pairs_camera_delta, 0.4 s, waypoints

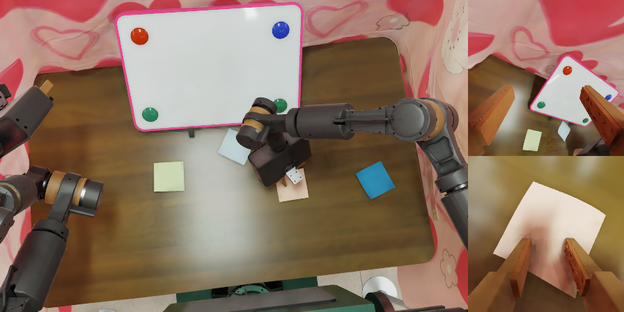R 139 56 1122, 28 55 79, -82 57 -10, 26. L -351 -109 791, 11 -63 77, 82 -38 -43, 53. Camera 1132, 0 -17 -98

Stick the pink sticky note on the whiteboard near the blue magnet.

R: position x=+11 y=+22 z=-4 rotation rx=-0.1 ry=+0.1 rz=+0.0 grip=-1 | L: grip=-1
